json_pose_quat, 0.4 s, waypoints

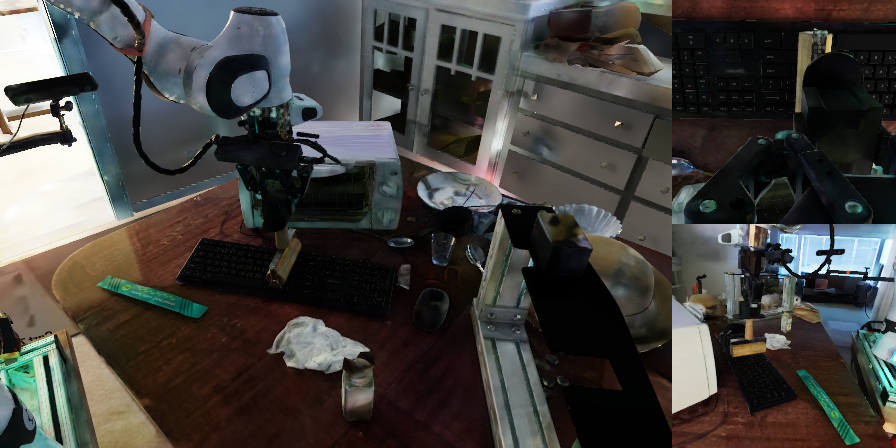R 501 192 190, 3 4 -100, -69 72 0, 46. Camera 200 -473 655, 45 69 -57, 84 -54 0
{"arm": {"position": [0.501, 0.192, 0.190], "rotation": [0.022, -0.373, 0.928, 0.010], "gripper": 0.046}}

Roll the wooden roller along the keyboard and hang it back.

{"arm": {"position": [0.500, 0.190, 0.191], "rotation": [0.022, -0.372, 0.928, 0.010], "gripper": 0.006}}
